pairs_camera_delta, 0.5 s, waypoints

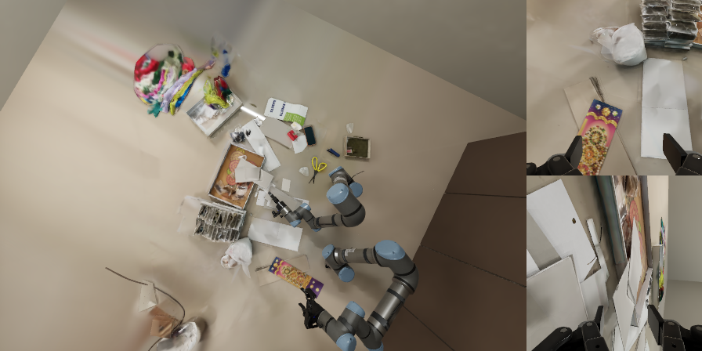R 57 149 1345, -61 -67 43, -26 -34 -90, 52. L 222 718 981, -47 -3 88, 13 -99 3, 88. Camera 1434, 0 -4 -100

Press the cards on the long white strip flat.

R: position x=-6 y=-12 z=+23 rotation rx=+0.9 ry=-0.2 rz=-1.3 grip=+1
